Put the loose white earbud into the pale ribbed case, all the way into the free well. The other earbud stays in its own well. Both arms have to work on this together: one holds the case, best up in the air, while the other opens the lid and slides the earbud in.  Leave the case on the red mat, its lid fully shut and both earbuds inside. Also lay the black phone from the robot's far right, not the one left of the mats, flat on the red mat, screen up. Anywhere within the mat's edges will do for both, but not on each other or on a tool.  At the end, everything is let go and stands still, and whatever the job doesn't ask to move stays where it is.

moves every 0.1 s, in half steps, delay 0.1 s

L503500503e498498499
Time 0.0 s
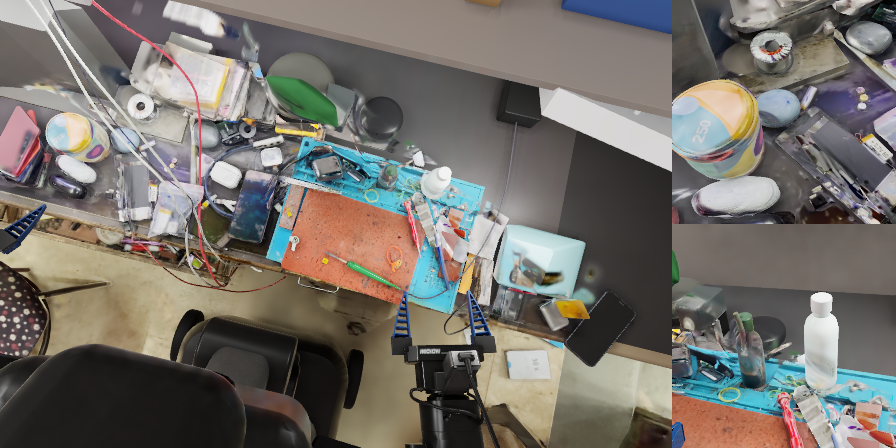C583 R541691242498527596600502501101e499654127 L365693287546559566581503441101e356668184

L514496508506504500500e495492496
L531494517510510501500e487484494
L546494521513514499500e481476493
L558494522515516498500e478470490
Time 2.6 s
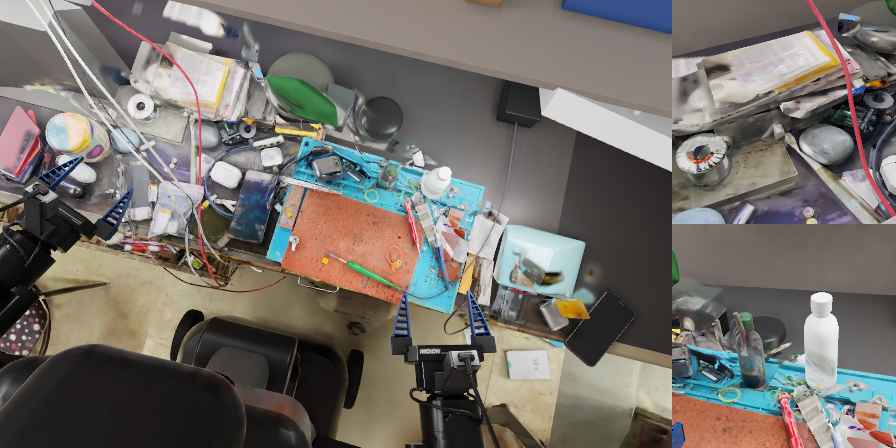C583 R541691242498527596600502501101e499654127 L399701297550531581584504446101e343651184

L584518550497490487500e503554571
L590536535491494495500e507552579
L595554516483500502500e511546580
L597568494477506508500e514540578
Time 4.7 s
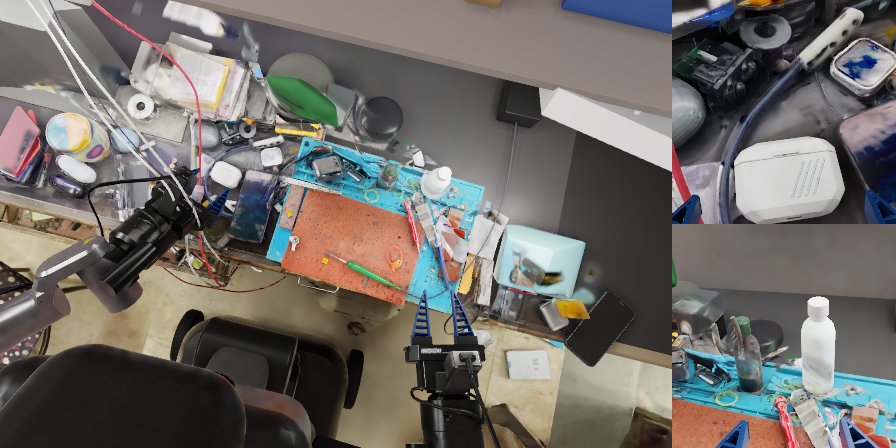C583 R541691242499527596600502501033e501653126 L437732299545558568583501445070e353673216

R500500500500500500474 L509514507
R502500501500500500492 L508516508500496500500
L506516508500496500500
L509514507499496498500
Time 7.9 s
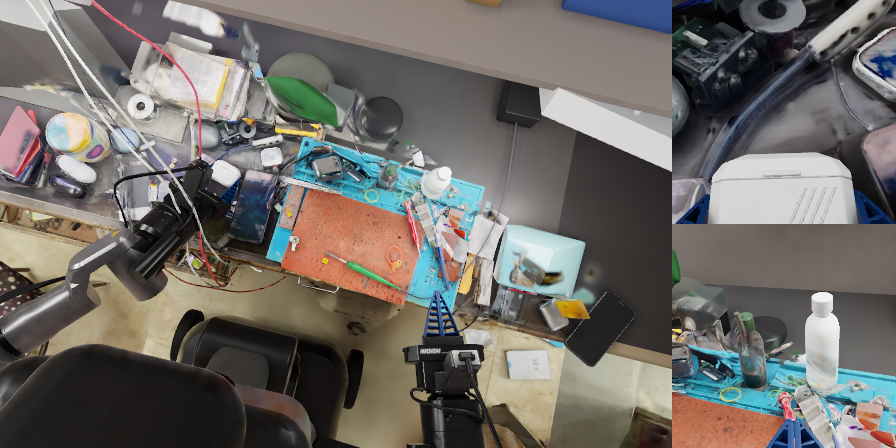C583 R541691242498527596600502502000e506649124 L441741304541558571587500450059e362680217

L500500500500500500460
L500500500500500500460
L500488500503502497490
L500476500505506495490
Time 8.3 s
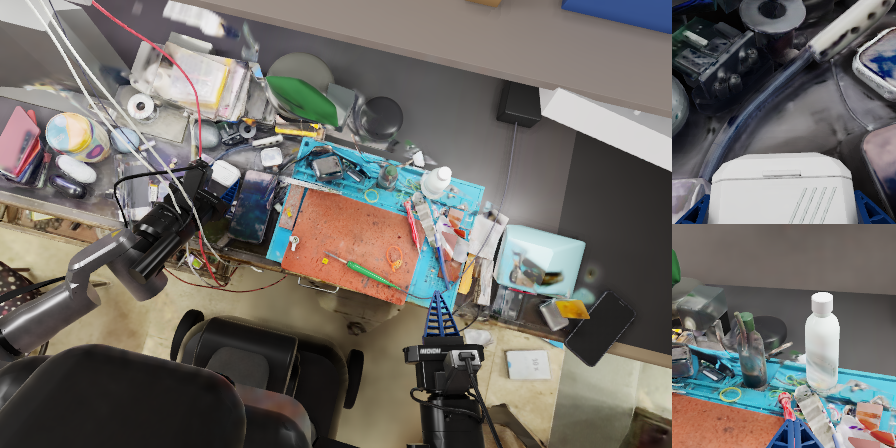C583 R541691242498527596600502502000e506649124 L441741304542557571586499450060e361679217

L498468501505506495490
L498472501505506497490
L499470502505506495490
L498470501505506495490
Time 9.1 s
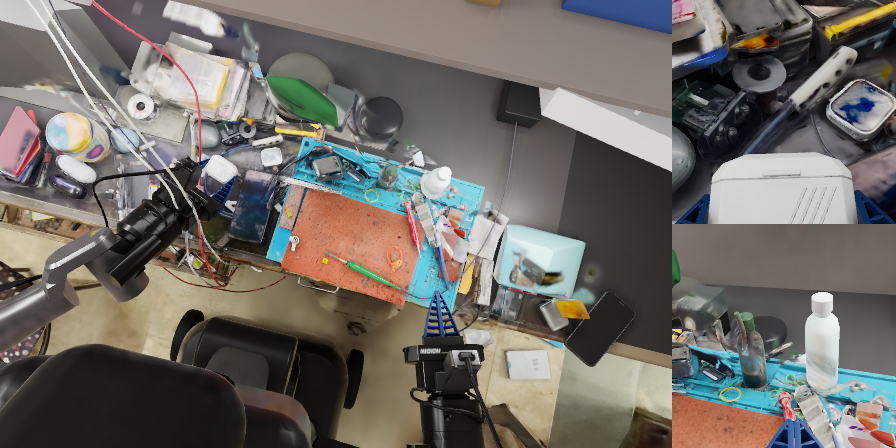C583 R541691242498527596600502502000e506649124 L441730304550551570582498443060e355675218

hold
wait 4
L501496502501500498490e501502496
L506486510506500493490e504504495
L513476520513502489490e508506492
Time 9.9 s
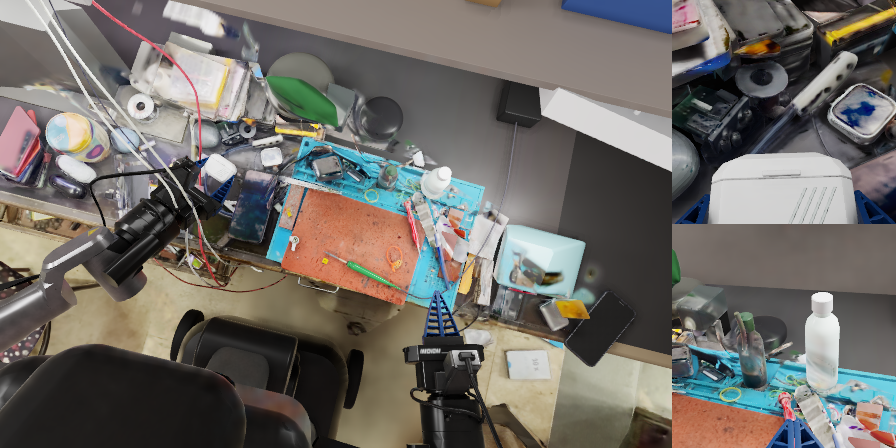C583 R541691242498527596600502502000e506649124 L441729305551549571582498442060e355675218

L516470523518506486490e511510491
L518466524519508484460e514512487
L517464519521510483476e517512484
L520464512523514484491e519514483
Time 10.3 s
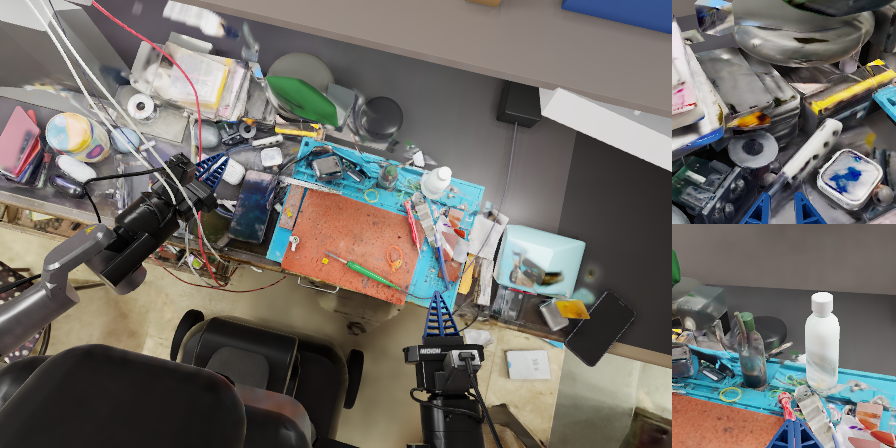C583 R541691242498527596600502502000e506649124 L446720310561530573577497437000e357676216

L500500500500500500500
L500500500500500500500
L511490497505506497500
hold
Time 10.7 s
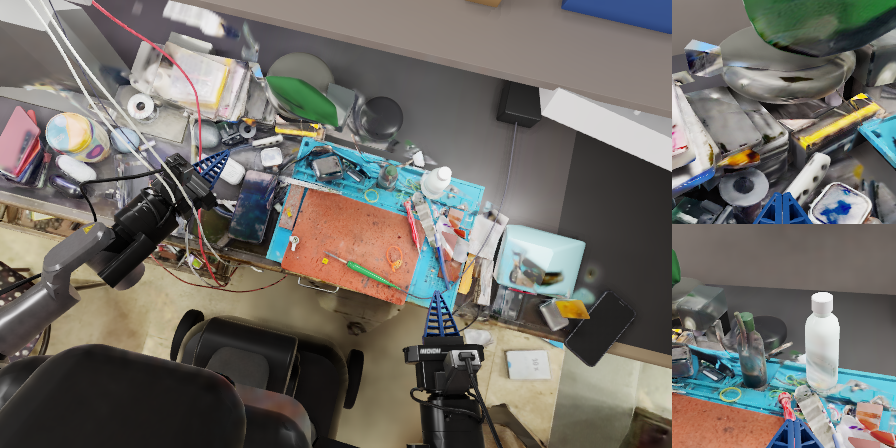C583 R541691242498527596600502502000e506649124 L448718309564526572575498434000e358677215

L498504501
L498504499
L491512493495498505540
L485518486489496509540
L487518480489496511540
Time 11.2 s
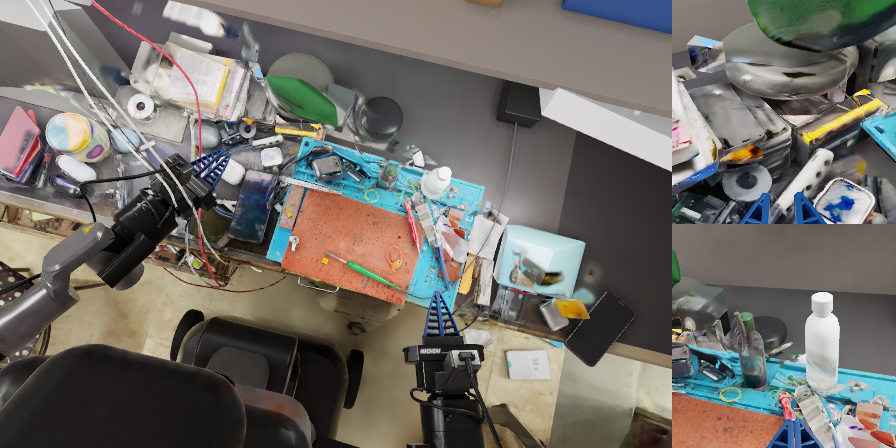C583 R541691242498527596600502502000e506649124 L446719309562529573576498435020e357677215

L491514481489496509540
L495510486493498504532
L497508489493498504518
L494512486492496508505
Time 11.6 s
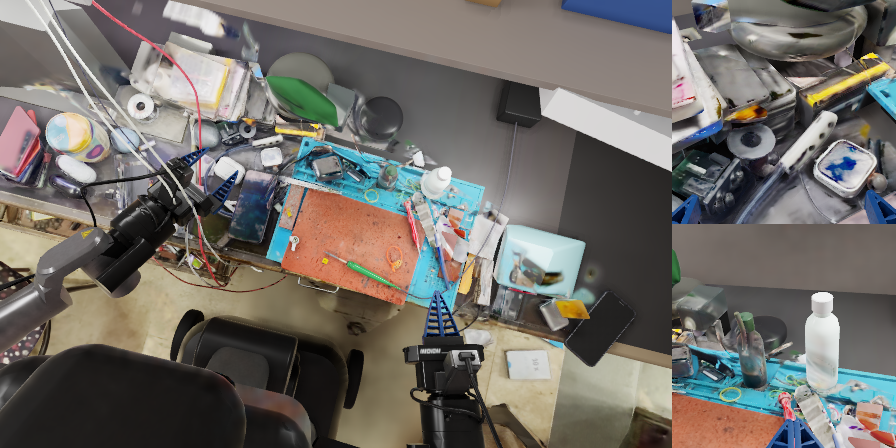C583 R541691242498527596600502502000e506649124 L444722306558537572578498438073e354674217

L494510486492496508500
L494510486492498506500
L495508488495498505500
L495508488495498505500
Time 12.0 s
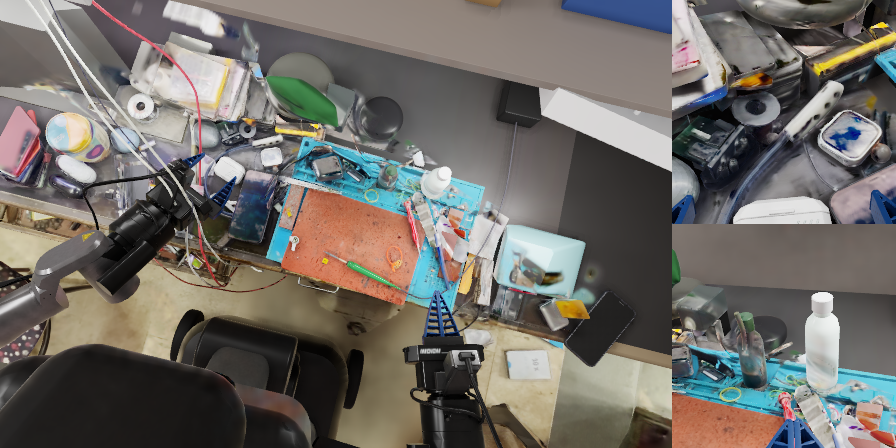C583 R541691242498527596600502502000e506649124 L441725304554544572580499440075e352672218

L496506491495498505500
L496506491495500505500
L500504492495500503500
L498506493495498503500
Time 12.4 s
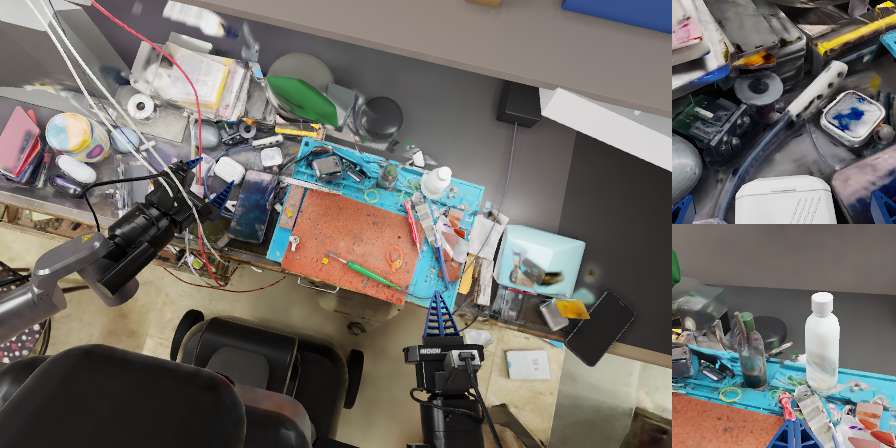C583 R541691242498527596600502502000e506649124 L440726302552549571581499441075e351671219

L498506493
L498504493497500503500
L498506493496500505500
L500504494497500503500
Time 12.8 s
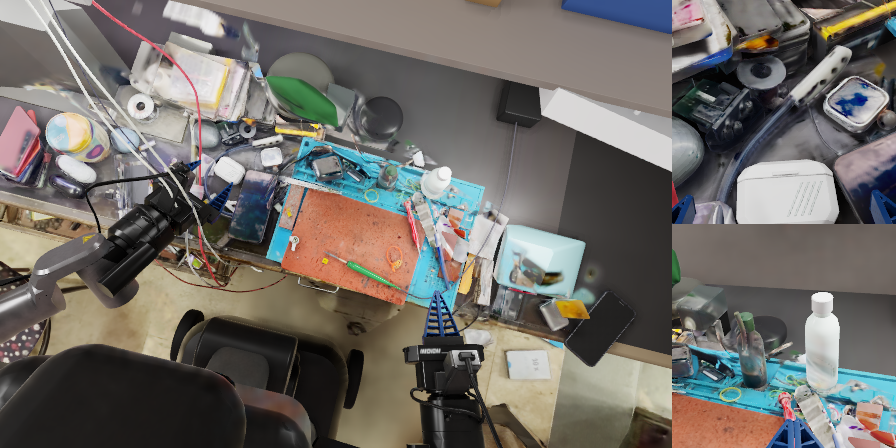C583 R541691242498527596600502502000e506649124 L439728301549552570582500443075e350671220

L500504494498500501500
L498504493495498503500
L498504491495498503500
L500502494497500503500
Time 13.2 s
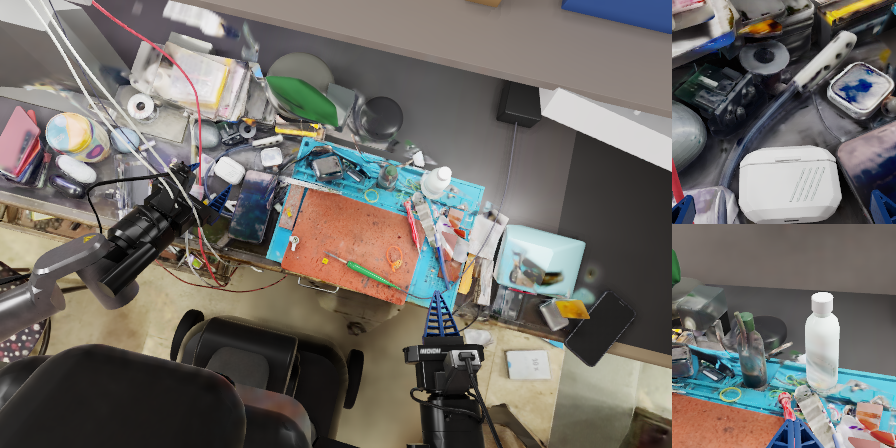C583 R541691242498527596600502502000e506649124 L438729300547555569583500444075e350670220

L498506493
L498504493497500503500
L498504493
L501502496
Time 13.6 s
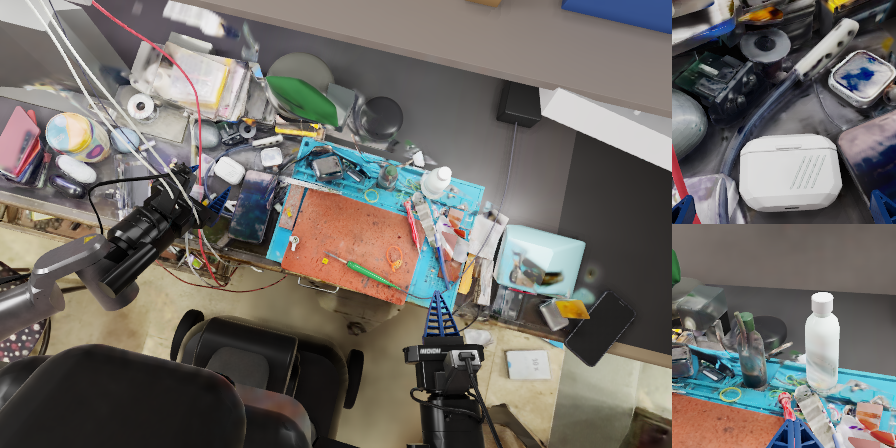C583 R541691242498527596600502502000e506649124 L437729299546557568583500444075e350670221

hold
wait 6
L503510503
L506520508
L506526510498502499500
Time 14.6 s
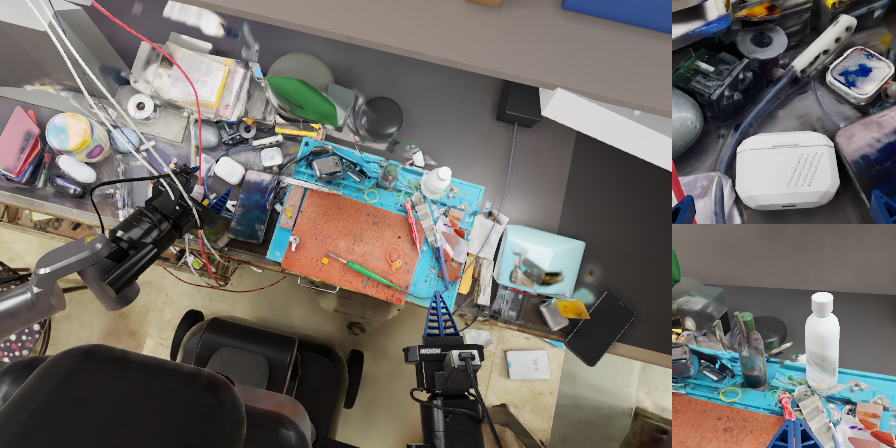C583 R541691242498527596600502502000e506649124 L438731299546557568583500444075e350670221

L504518509
L502516509
L504516507
L505518505500502500500
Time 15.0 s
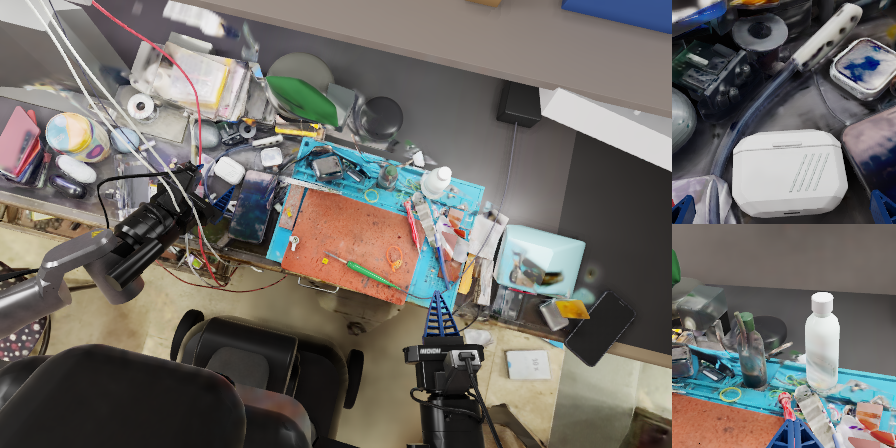C583 R541691242498527596600502502000e506649124 L439735301547557567582500443075e352672223

L504516507
L502514507
L503510505
L503510503
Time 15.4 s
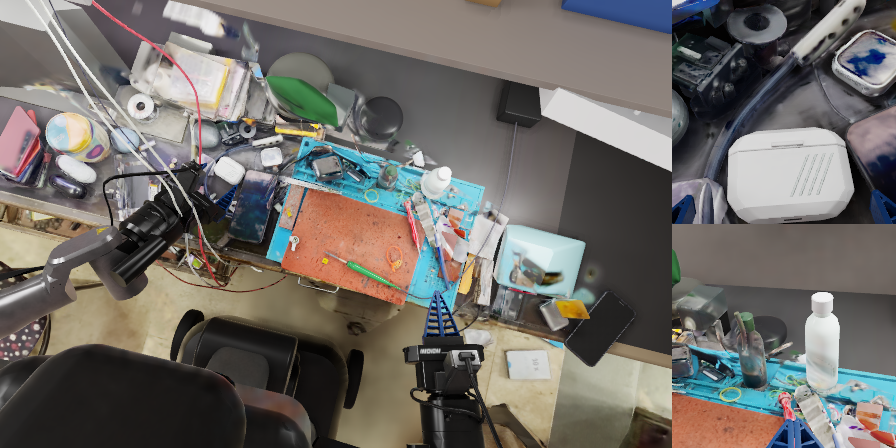C583 R541691242498527596600502502000e506649124 L440738302548557567581500442075e354673224

L503510503500502500500
L503510505
L501510504
L501510502
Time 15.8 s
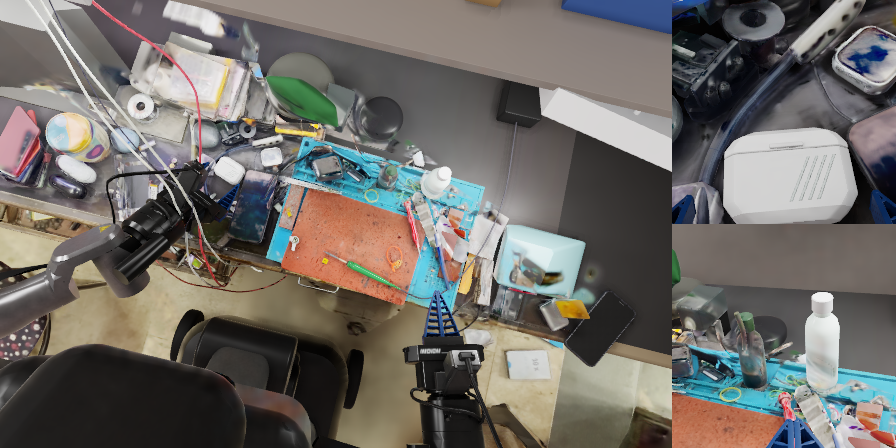C583 R541691242498527596600502502000e506649124 L440739303548557566581500441075e354674224

L501508502
L501506504
L503506505
L505506505
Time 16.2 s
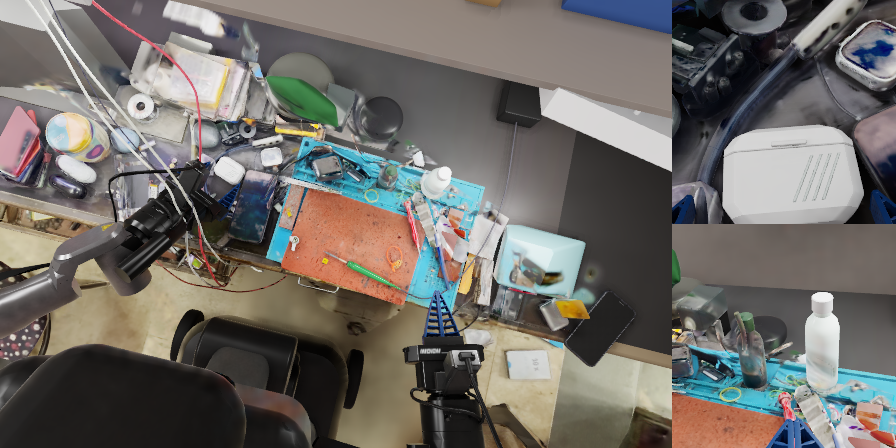C583 R541691242498527596600502502000e506649124 L440741304548557566581500441075e355674225

L505506505
L505504505
L505502505
L505502505
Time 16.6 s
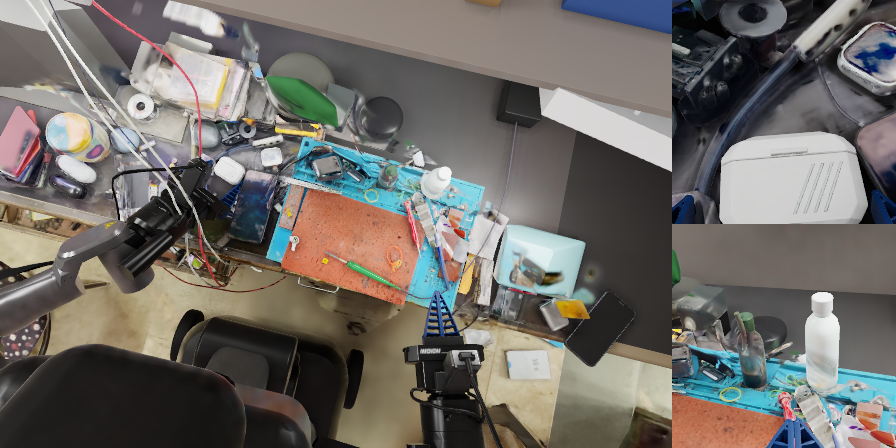C583 R541691242498527596600502502000e506649124 L441741305548557566581500441075e356675225

L504502507
L503502505
hold
hold
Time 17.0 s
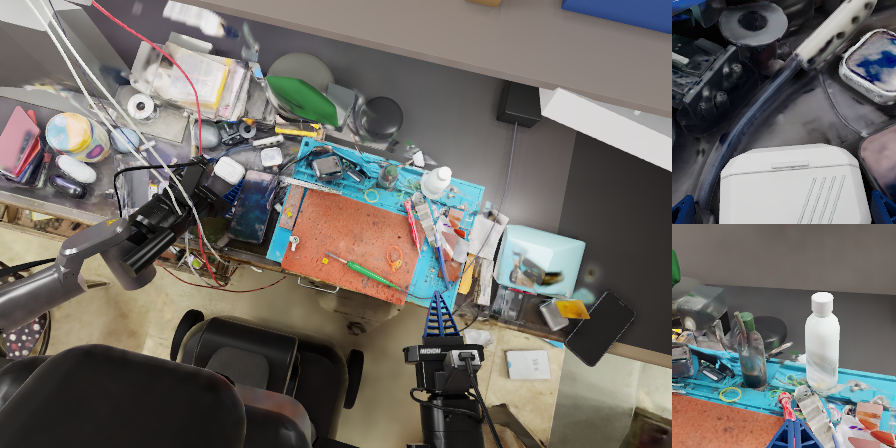C583 R541691242498527596600502502000e506649124 L442741306548557566581500441075e357675226

hold
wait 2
L500500500499500502460
L500500500499500502460
L501500498500500500460
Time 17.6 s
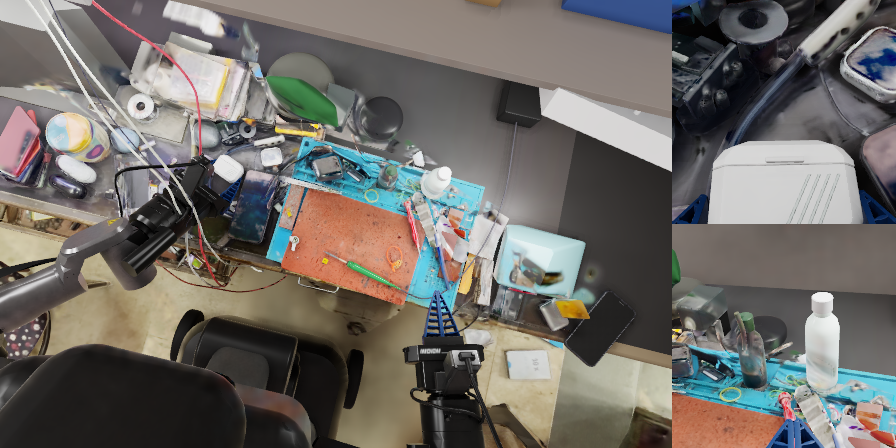C583 R541691242498527596600502502000e506649124 L442742306548558566581500441062e357675227

L499500498500500500460
L499500498500500500460
L498500499500500500460
L500488500501502498490
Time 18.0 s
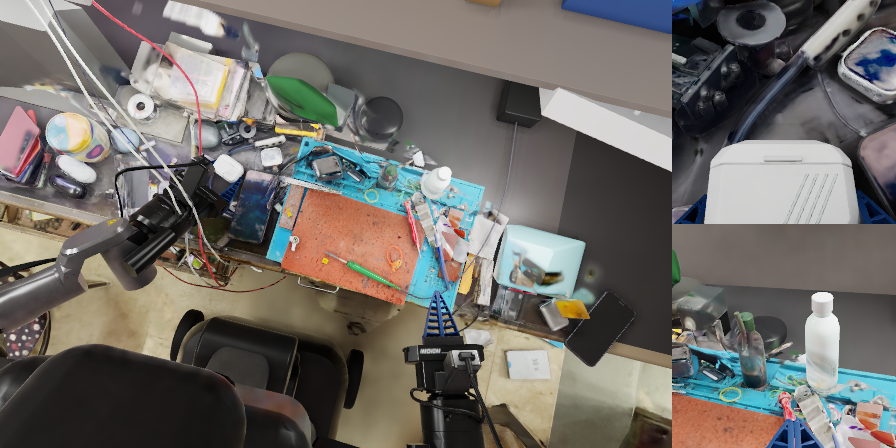C583 R541691242498527596600502502000e506649124 L442742306548557566581501441060e357675227

L500476500504504495490
L501468502505506495490
L499470504505504495490
L499468504505504495490
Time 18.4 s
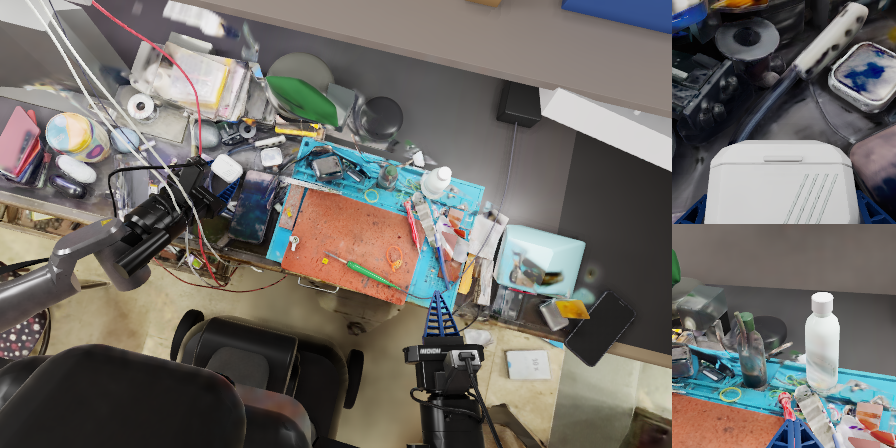C583 R541691242498527596600502502000e506649124 L442738305551555566579499439060e355673226

L499468502505504495490
L499466504505504495490
L499468504505504495490
L499480504
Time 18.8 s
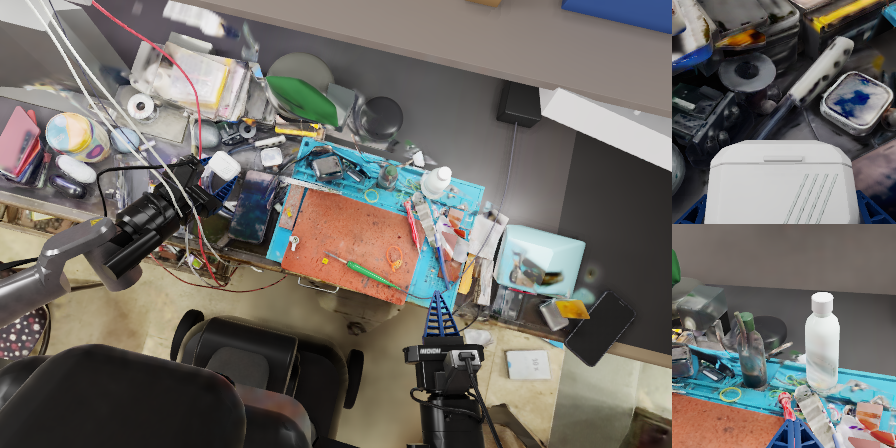C583 R541691242498527596600502502000e506649124 L442732305555551566577499437060e352671226

L499492504
L501496502
L501496502
L499496504
L499496504
L501496502
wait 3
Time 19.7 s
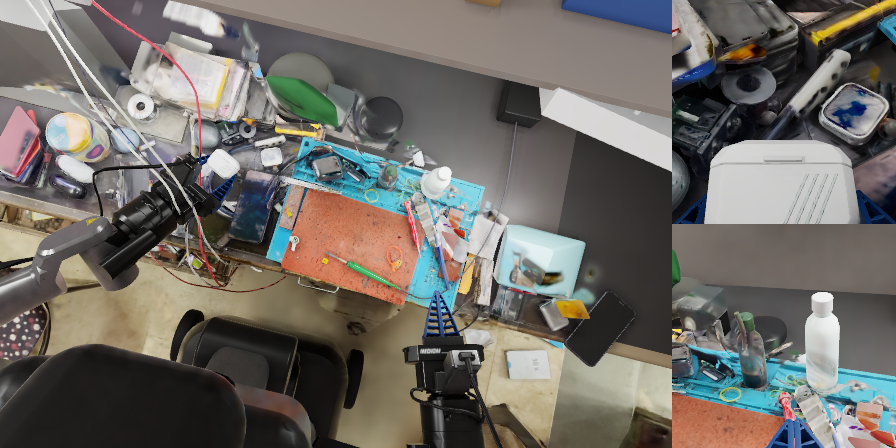C583 R541691242498527596600502502000e506649124 L442730306556550566577499436060e351671226

hold
L503496503502502499490e500500500
L510486507506502493490e504506495
L519474514512504487490e510512486
L525466515516508481490e516518480
L527462514518510480490e520522474
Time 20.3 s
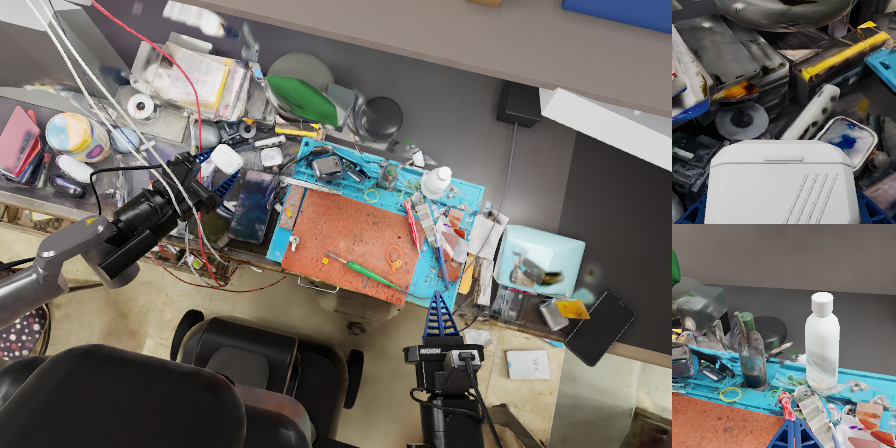C583 R541691242498527596600502502000e506649124 L446726307561542567575498433060e353672224

L525460509520510481490e523524469
L523464498520512481490e526524466
L518472488519516483490e526522466
L514482479515516483490e527522464
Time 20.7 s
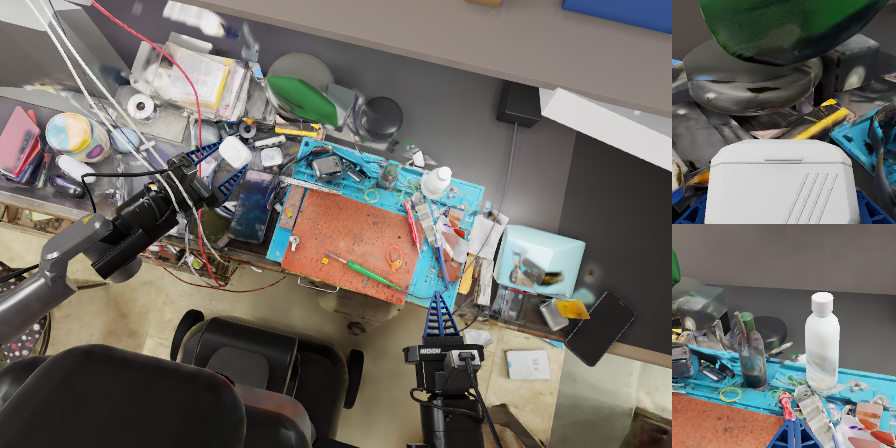C583 R541691242498527596600502502000e506649124 L451717308573522565567498426060e357676218

L509496469513518489490e529520462
L506504462508516492490e529518464
L501512461505514495490e524514467
L500516463503514497490e522510473
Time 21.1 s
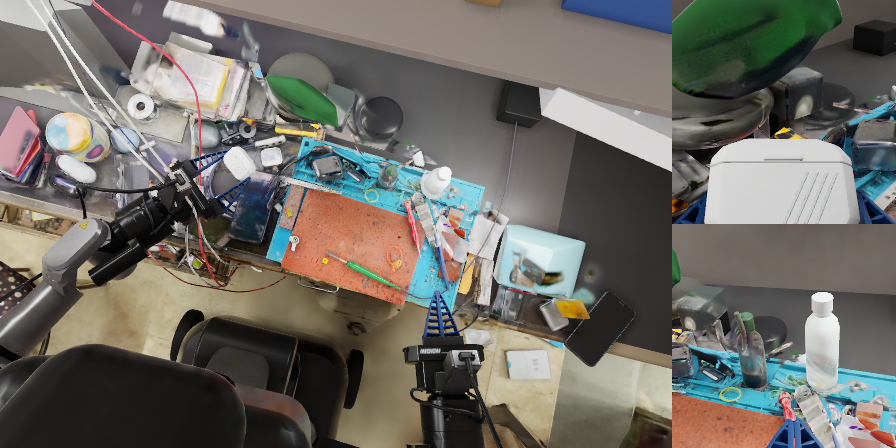C583 R541691242498527596600502502000e506649124 L454715301582510557557501418060e362680212

L498516470499510498490e516508480
L498510483e510504488
L500506492e504502495
L501504496
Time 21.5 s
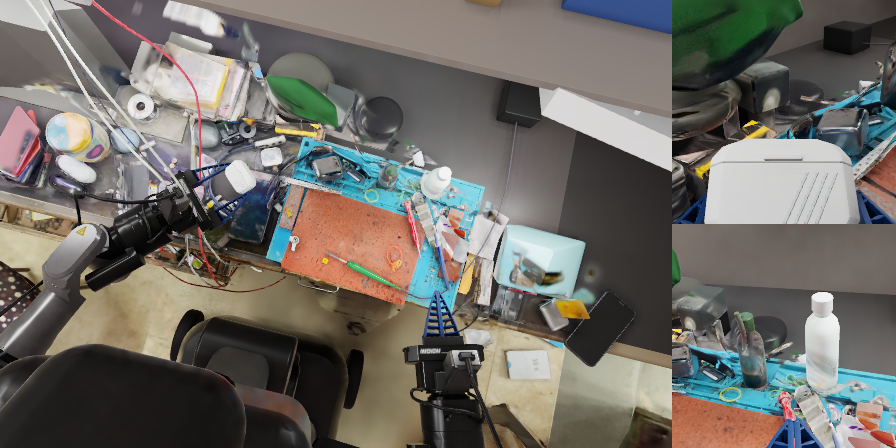C583 R541691242498527596600502502000e506649124 L454717296585509552552500414060e365681208

hold
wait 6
R501496504502502501500e498504501
R499488518507502506500e505512505
R498476539515504514500e515522513
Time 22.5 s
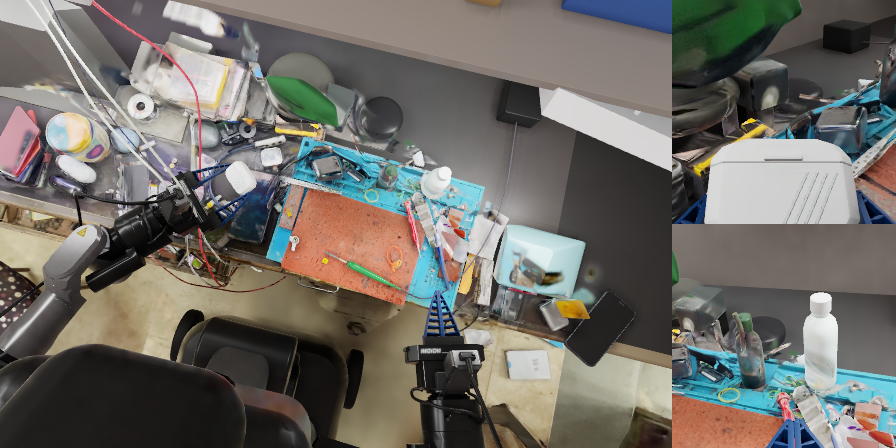C583 R541691243498526596600503501000e507649125 L454717296585509552552500415060e365682208

R496464559521504520500e528534520
R492456573525504528500e536544529
R491448587529504537500e543552539
R486444596529502543500e551556549
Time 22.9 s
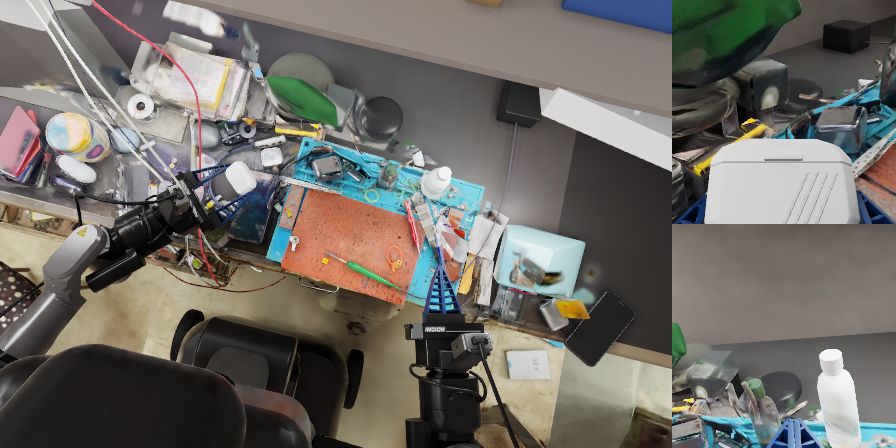C583 R541682257499509600597524498000e513657130 L454717296585509552552500415060e365682208

R482440603528498547500e556558559
R474440607525496553500e561558571
R465444613520492555500e564554582
R450450615515486558500e566550593
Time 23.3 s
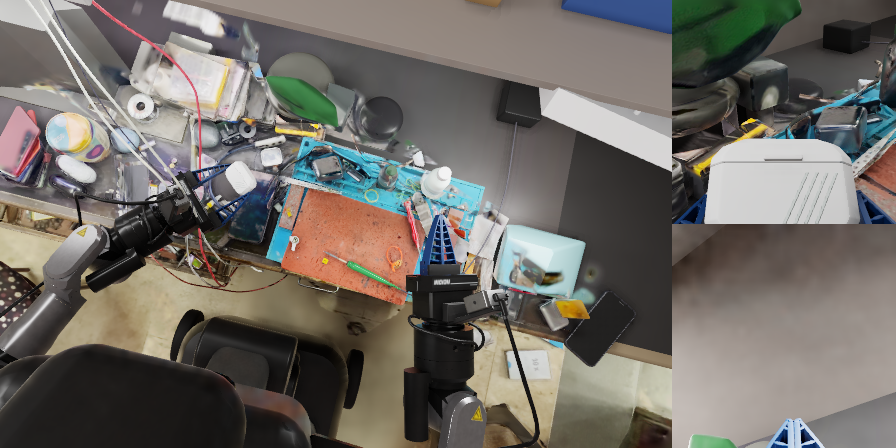C583 R537672277499492600581559506000e525668143 L454717296585509552552500415060e365682208

R435454615507482558500e567542602
R419462612499478556500e565532609
R404470606492474552500e563522617
R392480599483470547500e560508620
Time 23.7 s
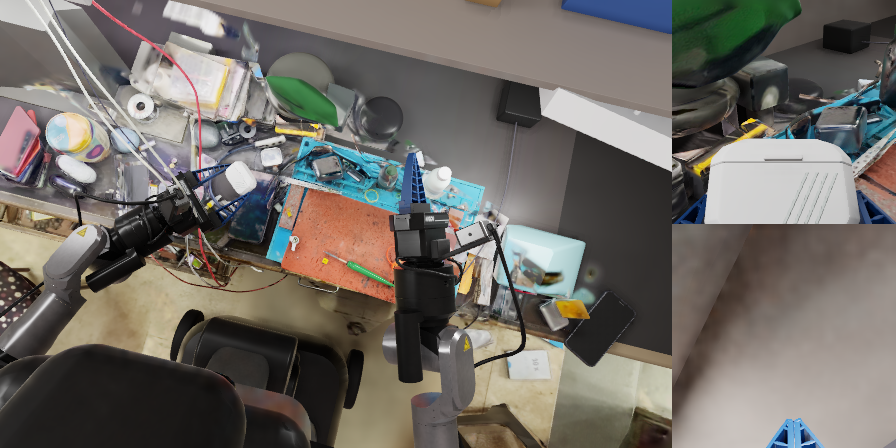C583 R525666297491490599553584513000e536674161 L454717296585509552552500415060e365682208

R381488585477468539500e557496624
R374496571473466530500e551484622
R375506553467468522500e546470619
R384516536463470515500e541460613
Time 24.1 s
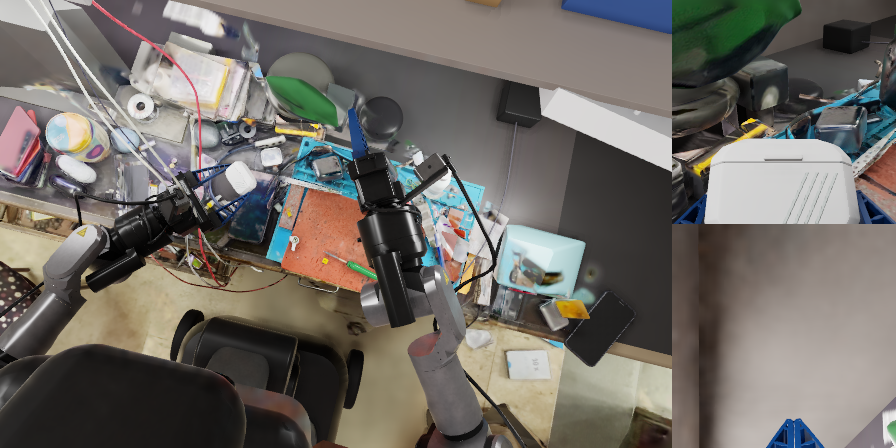C583 R502667312471505596525597502000e547672184 L454717296585509552552500415060e365682208

R395522519461472506500e537450606
R413528507461476499500e532444596
R431528495462480494500e526440586
R452530487463484490500e520438576
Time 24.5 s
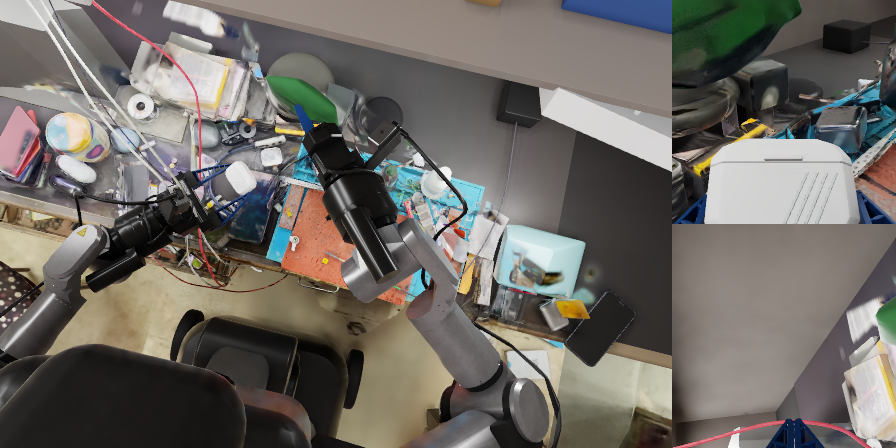C583 R481675314453534582522594474000e554661205 L454717296585509552552500415060e365682208

R467528483464486488500e517436565
R483524481469490485500e514440556
R495518482475494485500e511444544
R501516482478496488500e507452533
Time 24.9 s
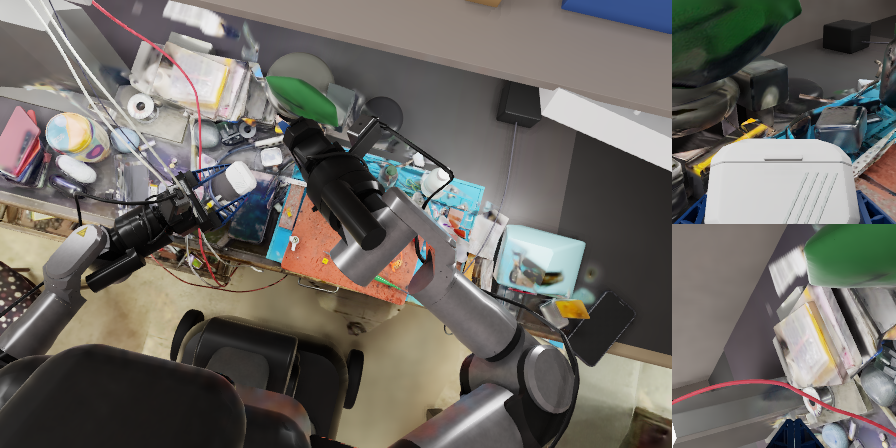C583 R477681310451554568532584456000e557651216 L454717296585509552552500415060e365682208

R506512485482498489500e505460526
R507506490488500490500e503470519
R505502495493500494500e501482511
R501500498e501492504
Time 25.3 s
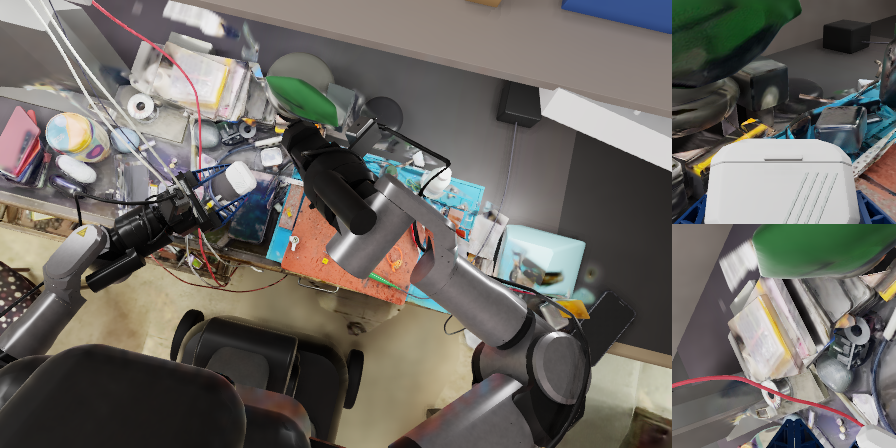C583 R478684307455566561538575446000e558644221 L454717296585509552552500415060e365682208

hold
hold
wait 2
R493504502496500501500e496500507
R474522503487500501500e479502530
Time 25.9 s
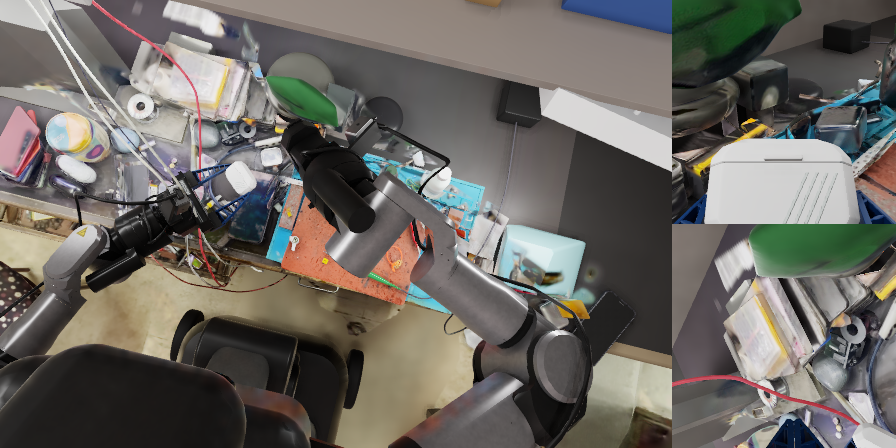C583 R478684307455567560538575445000e556644224 L454717296585509552552500415060e365682208

R444546501475500501500e455504558
R415564493462498496500e429500584
R399572482456496486500e403488602
R394572471457496476500e381472606
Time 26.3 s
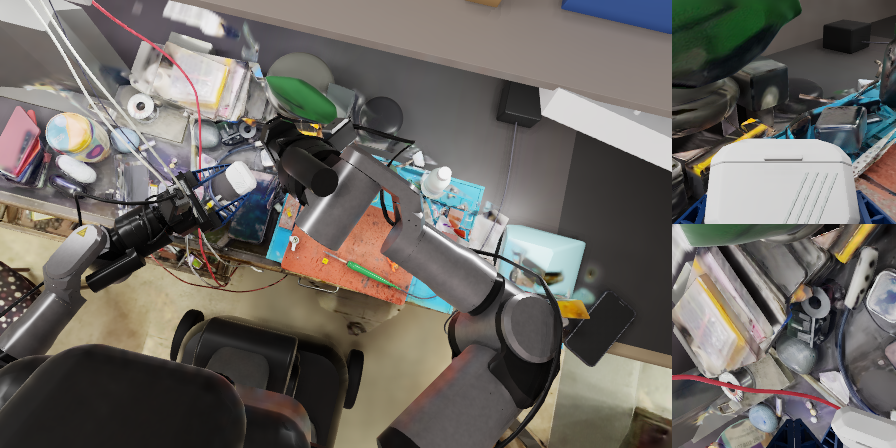C583 R467695306458579544539560430000e547643234 L454717296585509552552500415060e365682208

R407568460458496464500e363458599
R429556457465496453500e352446584
R458536465475498447500e352440561
R484518475486500446500e361440538
